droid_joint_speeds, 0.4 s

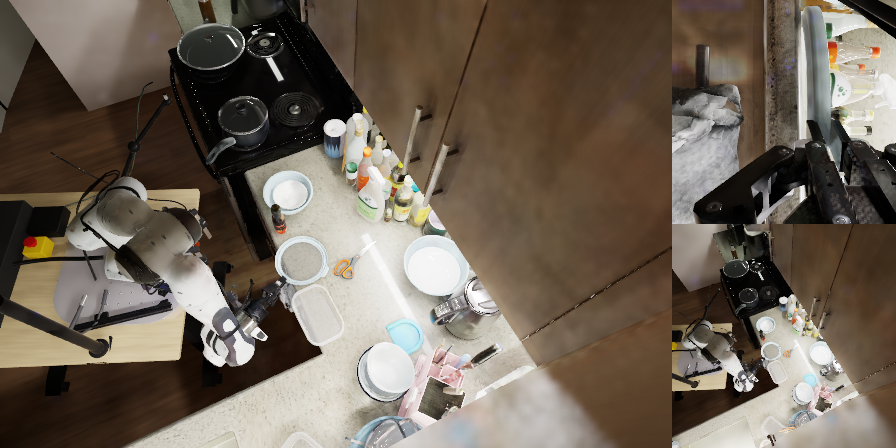R joints -38 50 -9 -122 90 82 -80, 484 -132 11, 66 75 -1, 0 1 100, 13. Camera 629 -678 1432, 3 47 -88, 100 -7 0

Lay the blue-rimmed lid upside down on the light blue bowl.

[0.00, 0.00, 0.00, 0.00, 0.01, 0.01, 0.00, 0.70]
